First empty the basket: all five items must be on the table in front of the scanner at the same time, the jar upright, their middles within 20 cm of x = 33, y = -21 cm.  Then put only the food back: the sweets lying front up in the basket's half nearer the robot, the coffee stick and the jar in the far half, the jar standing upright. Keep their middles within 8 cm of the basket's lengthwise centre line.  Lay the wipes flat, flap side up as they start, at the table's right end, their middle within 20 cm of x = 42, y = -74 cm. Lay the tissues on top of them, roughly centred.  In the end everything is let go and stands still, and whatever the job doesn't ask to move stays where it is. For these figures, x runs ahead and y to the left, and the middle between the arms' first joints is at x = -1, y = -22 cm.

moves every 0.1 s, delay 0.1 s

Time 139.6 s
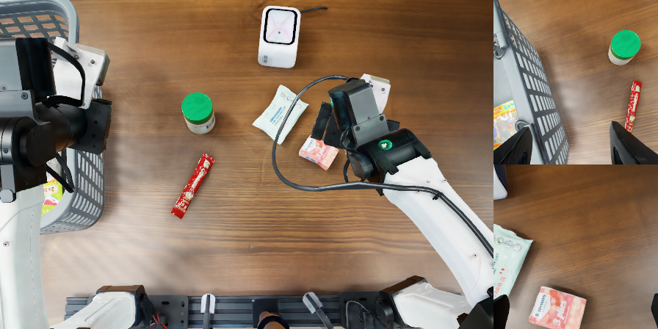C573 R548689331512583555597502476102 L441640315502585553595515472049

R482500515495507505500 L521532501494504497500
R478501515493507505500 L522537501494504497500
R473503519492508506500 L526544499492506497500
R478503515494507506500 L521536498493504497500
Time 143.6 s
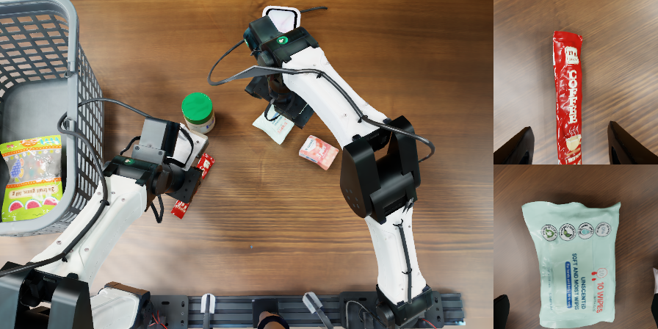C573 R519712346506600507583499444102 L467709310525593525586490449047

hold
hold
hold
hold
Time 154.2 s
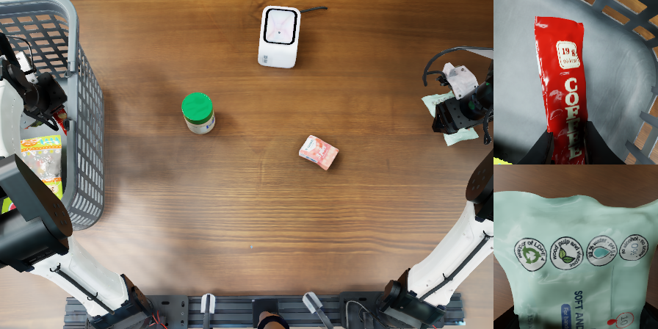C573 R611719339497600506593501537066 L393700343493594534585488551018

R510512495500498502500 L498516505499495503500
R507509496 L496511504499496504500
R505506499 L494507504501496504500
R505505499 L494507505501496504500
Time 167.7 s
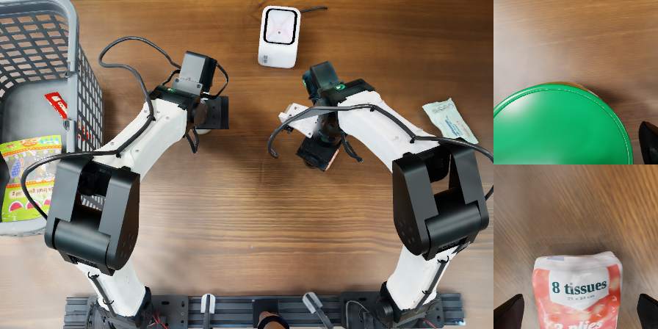C573 R538723324500600501549500587081 L471710346505592540599499489088

R504510494 L495505501
R504509494 L495504501
R504507495498498500495 L495502501499500500495
R504506495499498500495 L495501501500500500495
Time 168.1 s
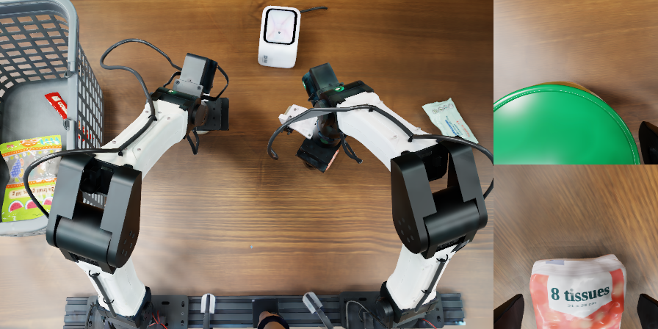C573 R538724324500600501548500587080 L471712346505592540599499489088

R504506495499498500491 L495500501500501500491
R505505495499499500491 L495500501500501500491
R504503496499499500491 L496499502500500500491
R502501498500499500491 L497499501500500500491
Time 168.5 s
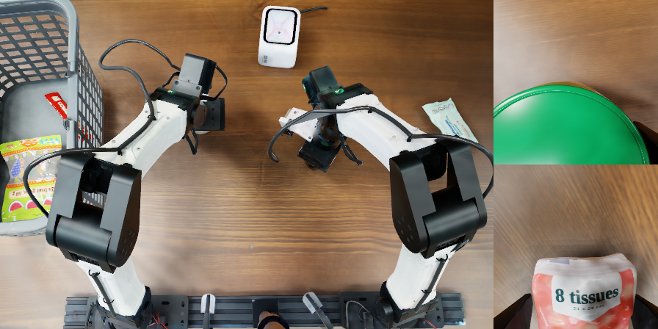C573 R538726323500600500547500588068 L470712346505592539599500489075

R501500500500500500491 L499499501500500500491
R501499501500500500491 L500499501500500500491
R501499501500501500491 L500499501500500500491
R501499501500501500491 L500499501500500500495
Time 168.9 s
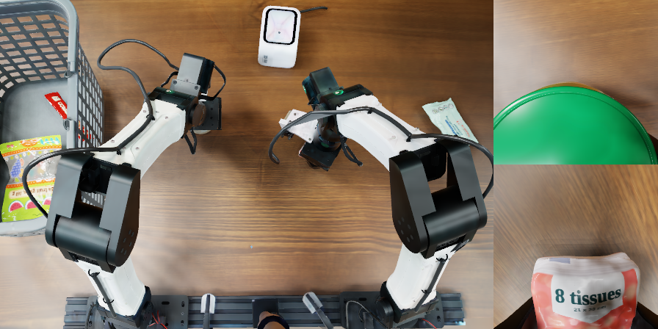C573 R538726322500600499546501589055 L469712346505592539599500489068

R501499501500501500491 L500499501500500500495
R501499501500501500491 L500499501500500500495
R501499501500501500491 L500499501500500500506
R501499501500501500491
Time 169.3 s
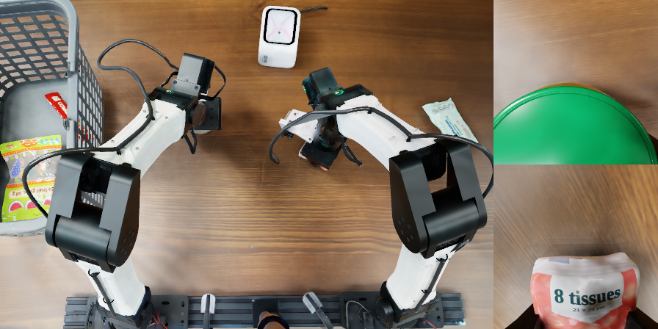C573 R538726322500600499546501589046 L469712346505592539599500489067

R501499501500501500495
R500499501500500500495
R500499501501500500495
R499499501501500500506
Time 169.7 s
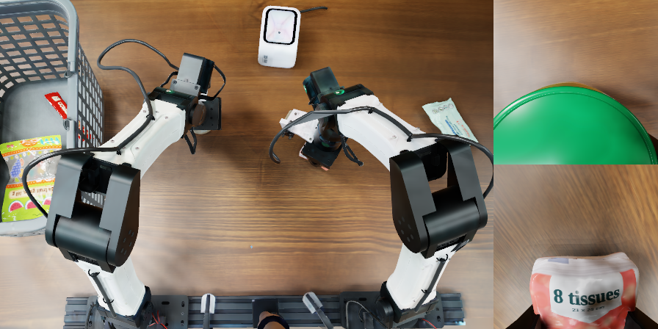C573 R538726322500600499547501588046 L469712346505592539599500488067

hold
hold
R499488501 L500487501
R499477501 L500476501
R499464504 L500456504
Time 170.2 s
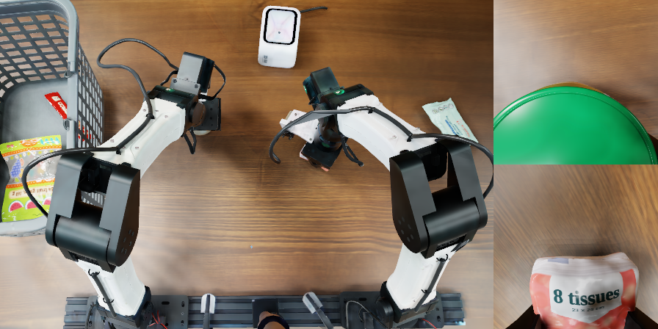C573 R539725320501600496547503588046 L469711344503594535599501488068

R497453510505500502500 L500437509506499499500
R503456514506502502500 L497429513511498498500
R510465517506504502500 L493427514514497497500
R517474515504506502500 L489429511514497497500
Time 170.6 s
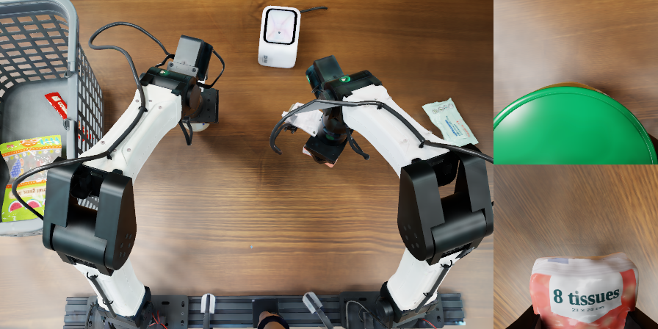C573 R540716321501600496548503588046 L468700345503594533599501489068

R513481511504504501500 L492446508512498498500
R513484511504503501500 L491448506512498499500
R516484511504503501500 L489446503511497499500
R521484513504505501500 L485438503513496499500
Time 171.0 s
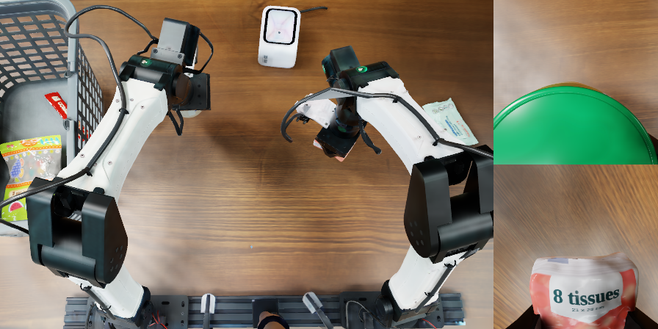C573 R546713324501600495553503584046 L465689346503592538600500492068

R516485511504503501500 L488443505514497499500
R515486511504503501500 L487442504514497500500
R517487511503503501500 L485443501512497500500
R522487512503504501500 L481439501513496500500
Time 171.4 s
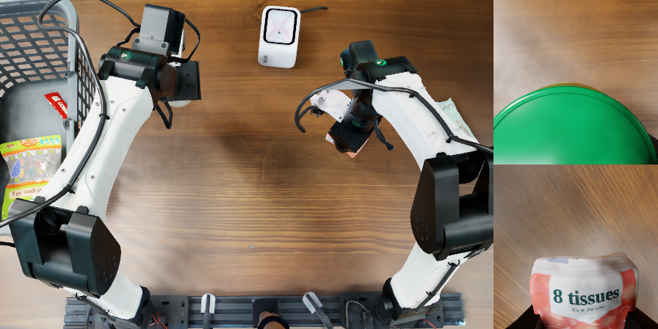C573 R552712326501600495559503581046 L461677347502590543600500495068

R516489510503503500500 L485446502513496500500
R516491509502502500500 L485445500514496500500
R517491509502503500500 L483444498513496501500
R523492511502504500500 L479439497514496501500
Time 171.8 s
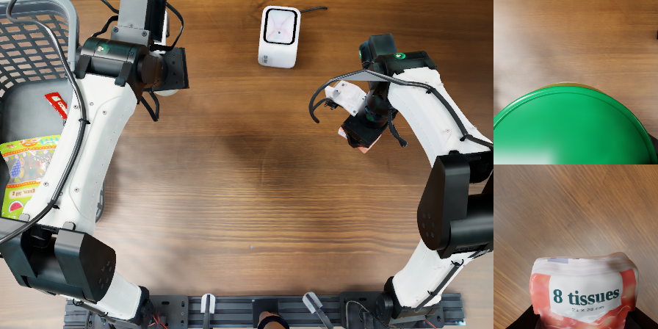C573 R558710328501600496564503577046 L456667347501587548600500498068

R517494509502503500500 L483446498514497501500
R517496509501503500500 L482445496514496501500
R518497509500503500500 L480446494513496501500
R523497510500504500500 L476441494514495501500
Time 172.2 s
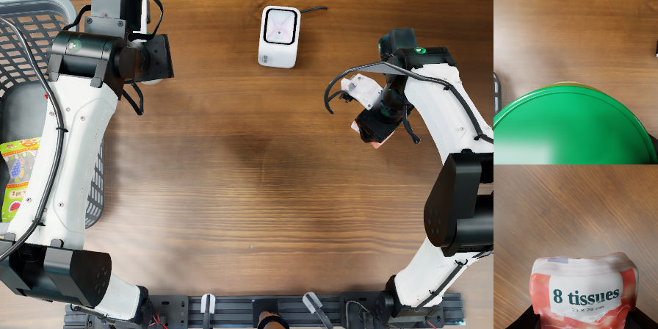C573 R565708330500600497568502573046 L451656347499584554600500502068

R517499508 L481449494513496501500
R517499507500502500500 L480449492513496501500
R519499507500503500500 L476450490512495502500
R524499509500505500500 L470447490513494502500
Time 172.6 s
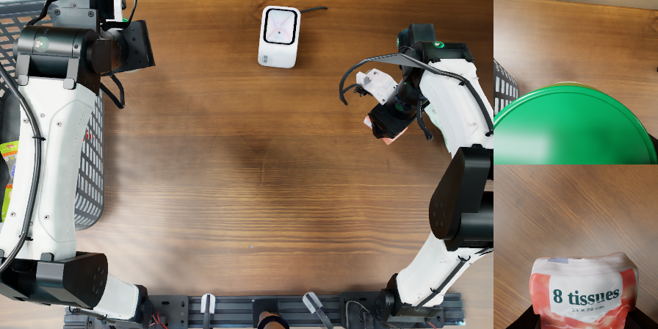C573 R571707331500600497572502569046 L444646346496581559600500507068

R518499507500503500500 L477454492512496502500
R518500507501503500500 L475459491511496502500
R519499507500503500500 L470463489510495502500
R524499508500504500500 L463461489510493502500
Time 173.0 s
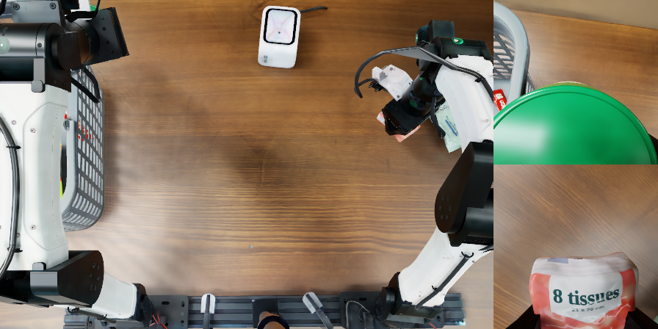C573 R578707333500600497577502564046 L435638345491577563599500513068

R518500507 L474466490509496501500
R518501506500502500500 L475473493508497501500
R519500506500503500500 L471484494506496501500
R525500507501504500500 L463487494505494501500
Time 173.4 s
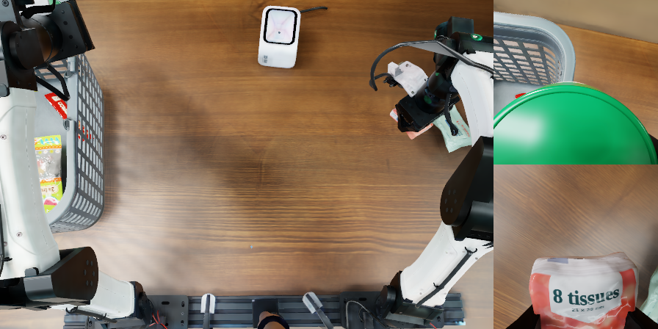C573 R585707334500600497580502560046 L423632343485574565598501521068

R519500506501503500500 L474487496505496501500
R518500506500503500500 L477494499504497501500
R519500506500503500500 L475503503502498500500
R524500507501504500500 L468512503500496499500
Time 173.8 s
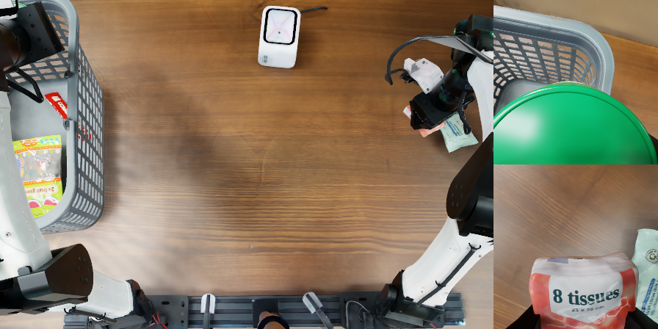C573 R592706335500600497584502555046 L412632341480574565596501528068

R519500505501503500500 L477512503499497499500
R519500505501503500500 L482520504498498499500
R519501506500503500500 L483525504497498498500
R524501506501504500500 L478532503495497498500
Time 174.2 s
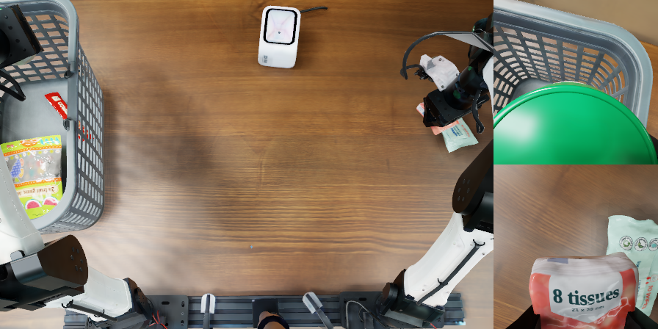C573 R599706337500600498587501550046 L402637342477575562594501534068

R519502505500503500500 L484525503496498498500
R518503504500503500500 L487527504497498498500
R520504505501503500500 L487528504497498498500
R524506504501504500500 L484535503496497497500
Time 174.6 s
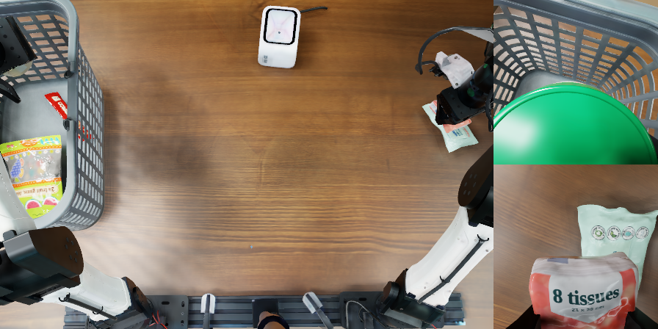C573 R605706337500600499590501544046 L396646343476579556593501538068

R519505504501503500500 L488528502496498498500
R513510504 L490530502496498497500
R509514505501501500500 L489531502497498498500
R510519505 L486537502496497497500
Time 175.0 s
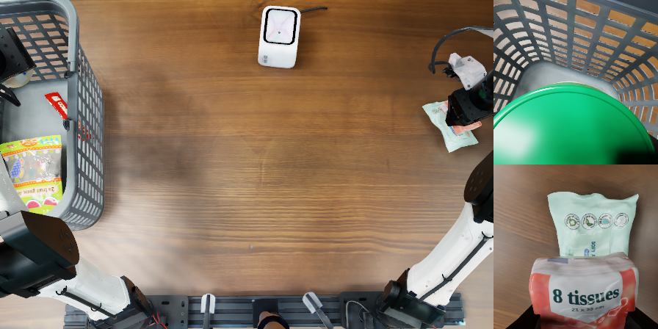C573 R611708337500600499592500540046 L391657344477583551591501541068

R508517501 L490531500496498497500
R503518498 L491532500496498498500
R499519497 L490532501497498498500
R498521497498499502500 L487537500496497497500
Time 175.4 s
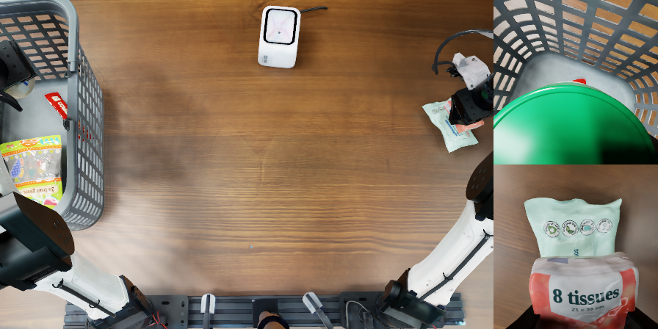C573 R614711339501600502592498538046 L385668344477586546590500544068

R498518496497499502500 L490531499497498498500
R498515496497499502500 L491532498497498498500
R498511497 L491532497497498498500
R498510497 L488538497496498497500
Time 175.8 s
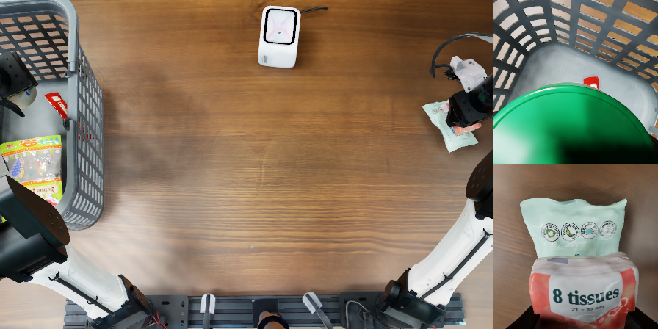C573 R614713339501600501592499538046 L381679344478588541588500547068

R498510497 L492532496496498497500
R498510497 L493532496497499498500
R498509498 L495529498499499499500
R499505499 L494530497499499498500
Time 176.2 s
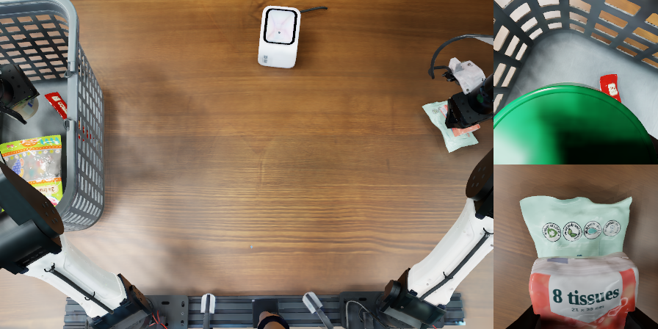C573 R614715338500600500592500539046 L377689343479591537587500549068

L498524495498499498500
L500521496
L501517499
L501517499500500499500
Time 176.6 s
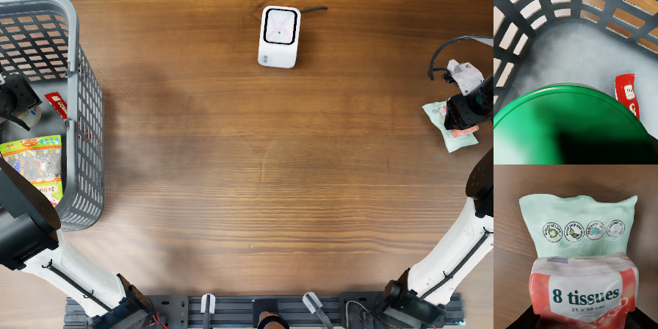C573 R613715338500600499592500539046 L375696342479591535586500551068

L502517497
L502515498
L503513499
L503512499
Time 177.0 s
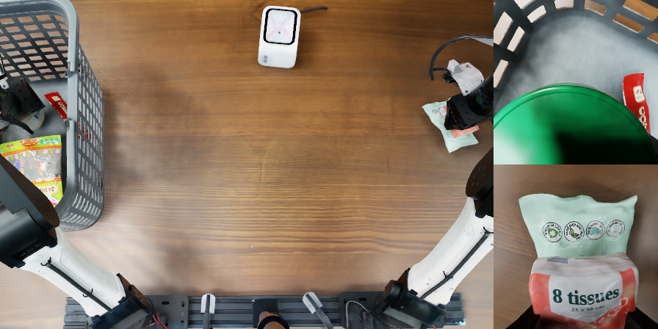C573 R614715338500600499592500539046 L375701341480592534586500551068

L503512498
L503512498
L503509499
L503507499
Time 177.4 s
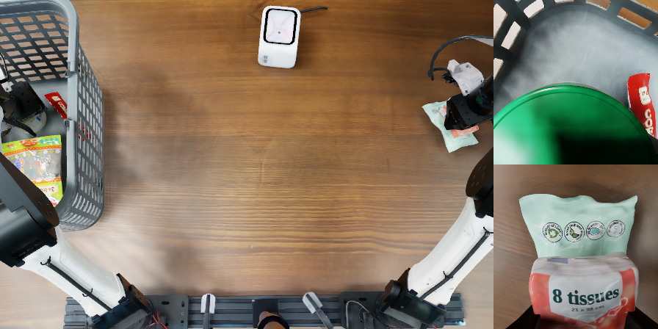C573 R613715338500600499592501539046 L375704341480592534586500551068

L503504499
L503504499
L503503499
L503503499
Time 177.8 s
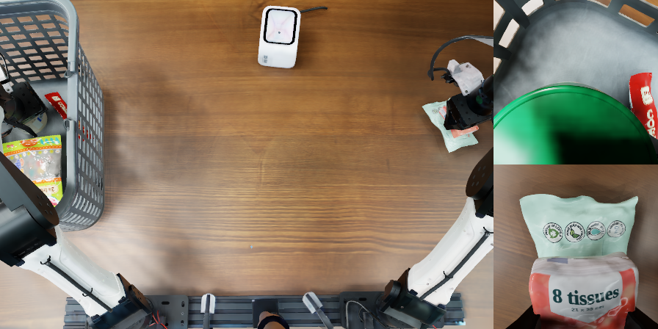C573 R613715338500600499592501539046 L375704341480592534586500551068

L503501499
hold
L501498501
L501498501
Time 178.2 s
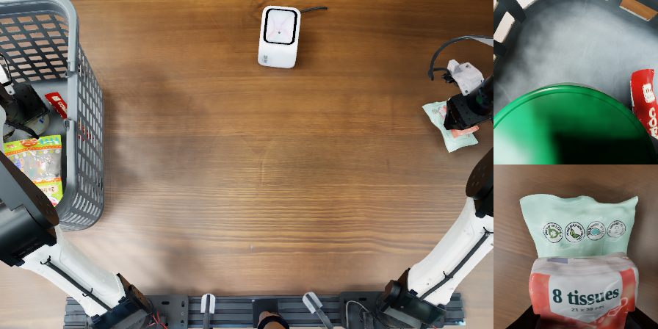C573 R613715338500600499592501539046 L375706341480592534586500551068

L501498500
L501498500
L501498500
L501498500
L501498500
L501498500
L501498500
L501498500
L501498500
L501498500
L501498500
L501498500
L501498500
L500498500
hold
R500500500500500500524 L500498501500500500524
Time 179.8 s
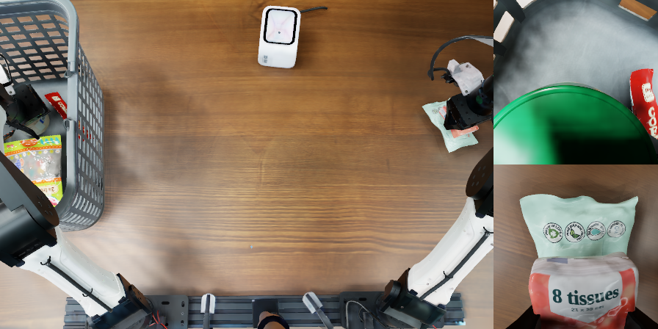C573 R613715338500600499592501539046 L376706341480592534586499551068

R500500500500500500524 L500498501500500500524
R500500500500500500513 L499498500500500501513
L498498501
L498498501
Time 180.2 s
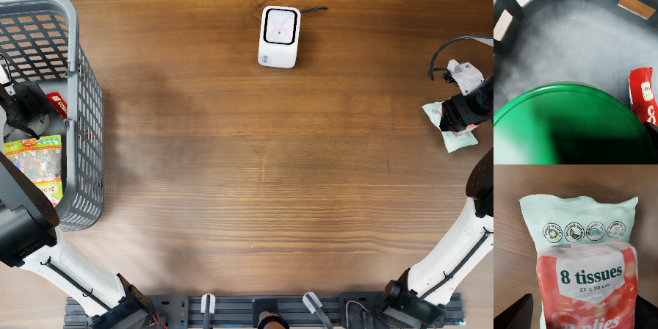C573 R613715338500600499592501539069 L376705341481592534586499551091

hold
R500489500 L498488501
R500477501 L498477501
R501463503 L497455502
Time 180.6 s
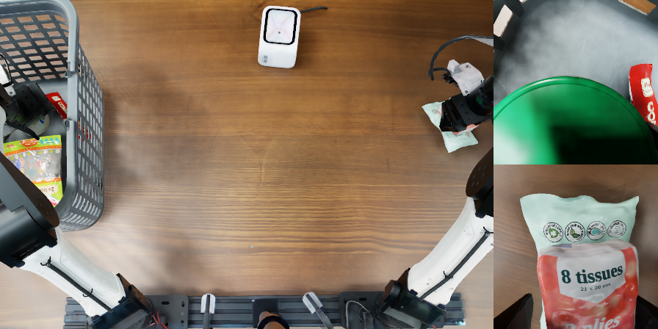C573 R613714337498600497592503539069 L377705339482593532586499551091

R503453507504500498500 L495438505503500503500
R501453502506500497500 L500427501505500506500
R498453496508500496500 L505426496506501508500
R495456491510500495500 L510438490505501508500
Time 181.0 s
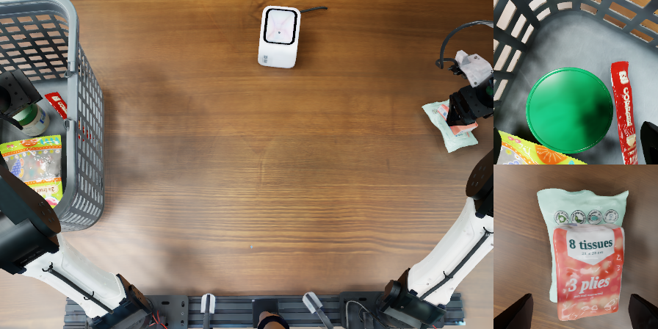C573 R613706337499600497592503539069 L377688338482593533586499551091

R494457487512500495500 L511448490504502508500
R493465485511500495500 L510457489502502507500
R494476488507500497500 L506472493501501505500
R494479487507500497500 L507472493501501505500
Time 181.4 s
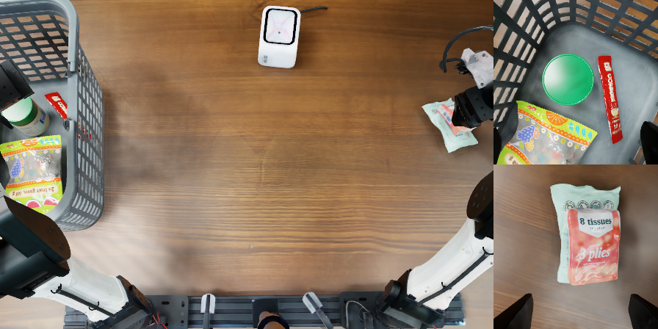C573 R611697334502600505592496539069 L382670333477590537587502549091

R494479486508500496500 L510470489501502505500
R492474483509500496500 L513463486502502505500
R495474488508500496500 L507468492503502505500
R496477490508500496500 L510469494503502504500
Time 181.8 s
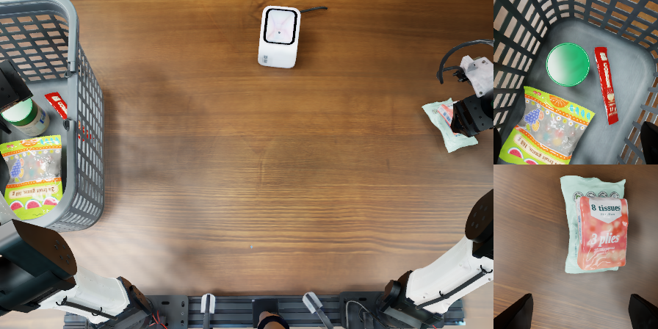C573 R609695330505599510592492539069 L386661328475589538588504548091

R496483491507500497500 L513475495501503501500
R495484489506500497500 L516477495500504500500
R497483493505500497500 L509481500502503501500
R499484495505500498500 L509483501502503500500
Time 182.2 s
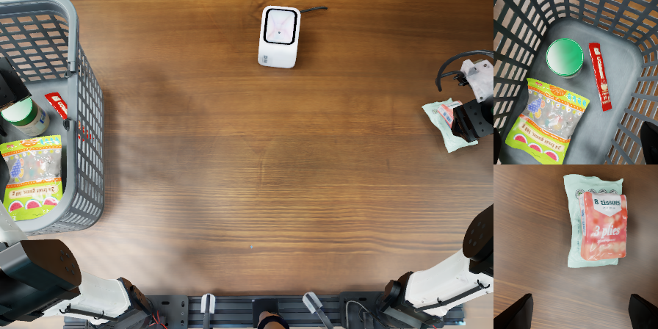C573 R608692328507599515592488538069 L390654325476589539589504546091

R499487497504500498500 L510487501501503499500
R499488497503500498500 L511487503502504498500
R499487497503500498500 L511489504502504498500
R500487498504500498500 L509490504502503498500
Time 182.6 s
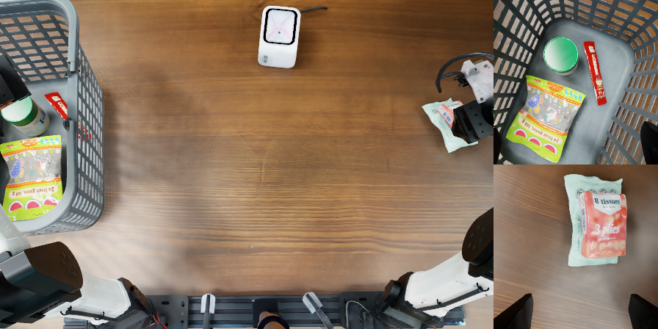C573 R608692327507599515591487538069 L393650324477589540590503544091

R500489498503500499500 L509491504502503498500
R500494498 L508491503502503499500
L508492503501503499500
L508491502501503499500
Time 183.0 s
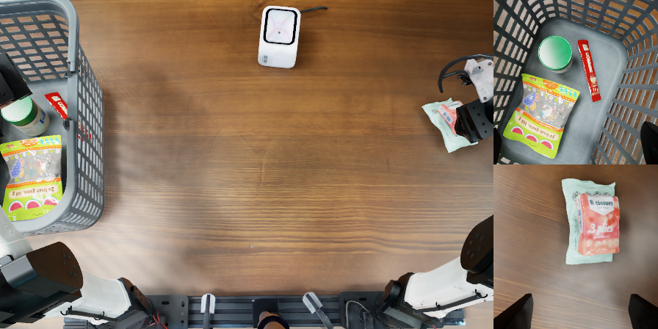C573 R608689327509598518591485538069 L395647323479589540590502543091

L506492504
L504496505
L503498505
L503499505
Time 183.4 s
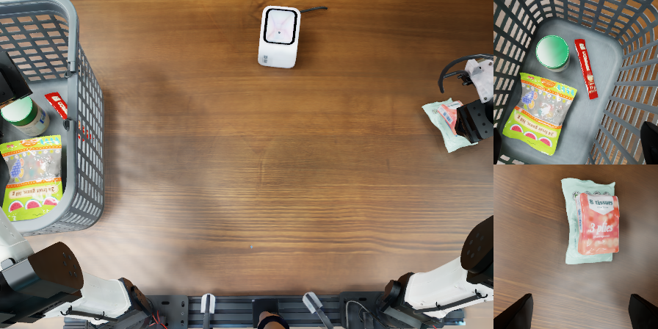C573 R608689327508598519591485538069 L396646323480589541591501542091

L503499505
L503499505
L501500504
L500502503
L500503502
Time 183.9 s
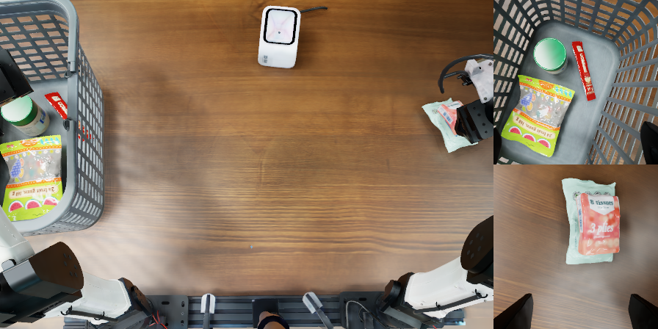C573 R608689327508598519591485538069 L397645323480588543591501541091

L500503502
L499503502
L499503502
L499504501
L499504501
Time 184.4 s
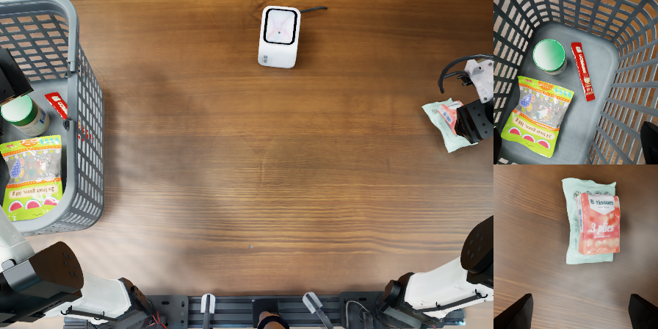C573 R608689327508598518591485538069 L397644324481588543591500540091

L499503500
L500502500
hold
hold
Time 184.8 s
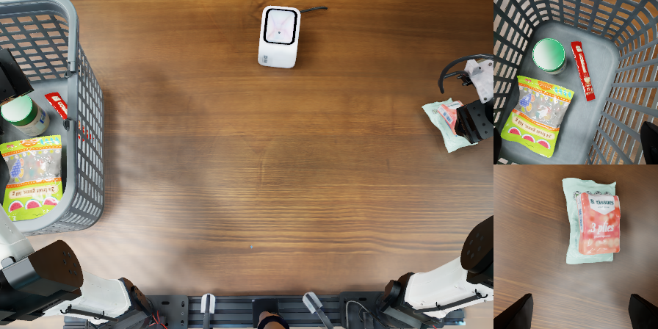C573 R608689327508598518591485538069 L397645324481589542591500540091

hold
hold
hold
hold
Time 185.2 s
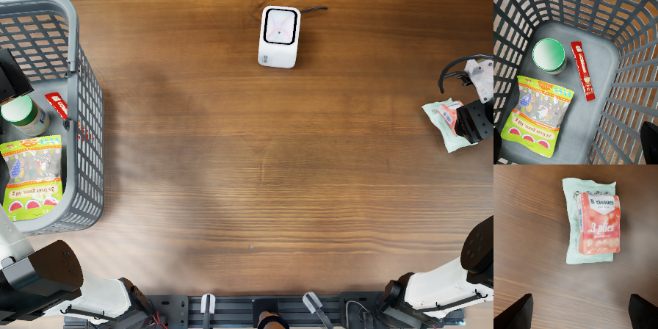C573 R608689327508598518591485538069 L397645324481589542591500540091

hold
hold
hold
hold
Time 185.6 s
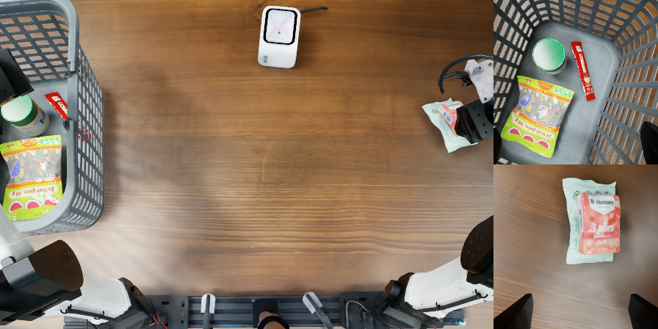C573 R608689327508598518591485538069 L397645324481589542591500540091

hold
hold
hold
hold
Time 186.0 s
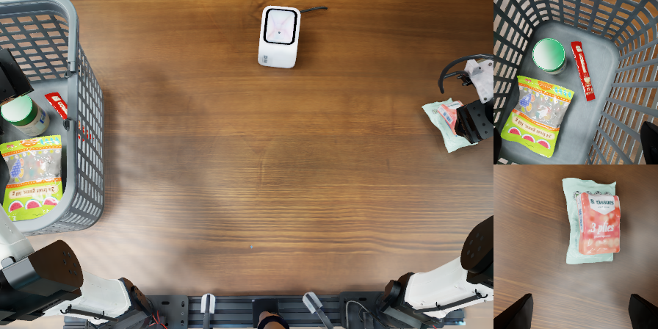C573 R608689327508598518591485538069 L397645324481589542591500540091

done
